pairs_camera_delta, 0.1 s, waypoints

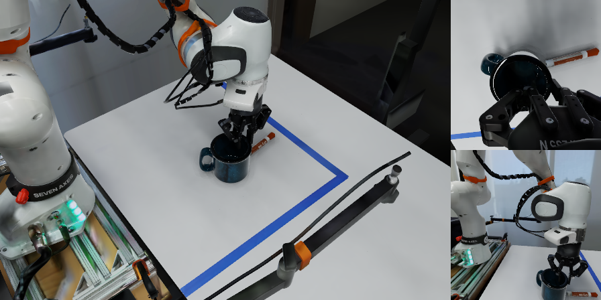R 46 -23 995, -1 69 72, 88 -34 34, 31. Camera 804, 0 -68 -73

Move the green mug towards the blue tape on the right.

position x=+8 y=+2 z=+8 rotation rx=+0.8 ry=+0.5 rz=-0.1 grip=-31
